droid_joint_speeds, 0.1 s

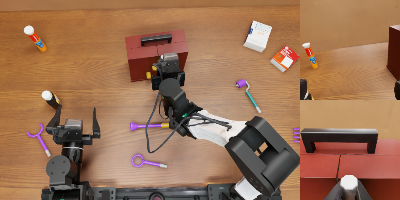R joints 40 102 45 41 33 8, 419 -16 178, 97 12 -21, 13 -99 1, 15. L joints 3 0 1 -4 3 8, 244 248 200, 100 -1 -7, -2 -99 -16, 96. Camera 31 36 919, 32 -1 -95, -3 -100 0

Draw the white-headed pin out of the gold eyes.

[0.07, -0.14, -0.16, -0.05, 0.07, 0.06, 1.00, 0.00, 0.00, 0.00, 0.00, 0.00, 0.00, 0.00]
